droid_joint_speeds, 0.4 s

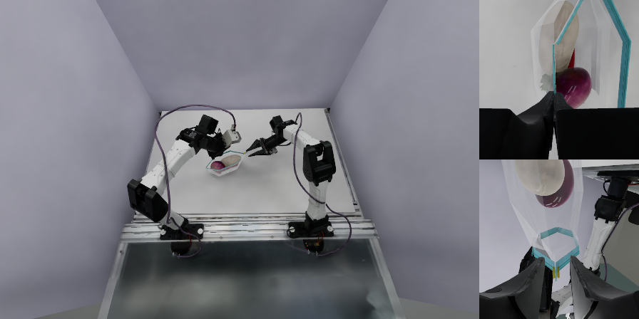R joints 17 120 94 -59 -58 80, 338 -28 166, -21 83 -52, -89 -38 -24, 26. L joints -29 89 86 -56 15 37, 312 109 208, 31 -47 -83, -92 -38 -12, 1. Camera -152 13 951, 50 1 -87, -1 -100 -2

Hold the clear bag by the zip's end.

[0.01, 0.00, 0.00, 0.01, 0.01, 0.01, 0.71, 0.00, 0.00, 0.00, 0.00, 0.00, 0.00, 1.00]
